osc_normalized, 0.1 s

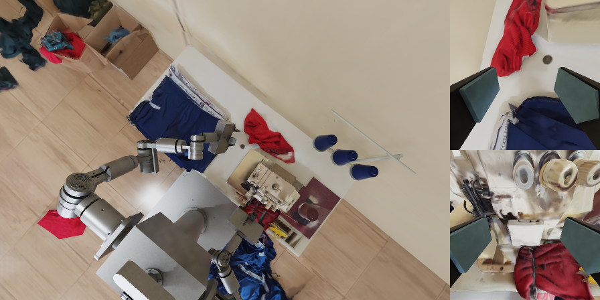R 352 -186 140, 89 1 -46, 1 -100 0, 82. L 553 113 113, 47 -35 -81, -88 -28 -40, 66. Camera 369 26 1308, 9 7 -99, 63 -78 0

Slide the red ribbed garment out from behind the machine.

[0.000, 0.000, 0.000, 0.000, 0.000, 0.000, -1.00, 0.018, -0.031, -0.017, 0.002, -0.027, -0.035, -0.62]
